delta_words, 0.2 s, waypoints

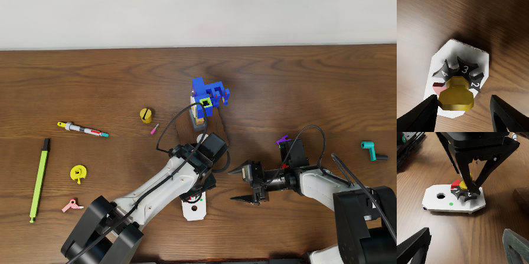R 101 853 183, -92 38 -4, -5 -1 100, 69. L -7 862 179, 2 100 0, 90 -1 44, 49. Camera 932, 0 93 38, 100 0 0

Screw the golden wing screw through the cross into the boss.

R right 0 tipaway 0 open 1 L left 7 down 4 ccw 1 tipleft 1 close 1
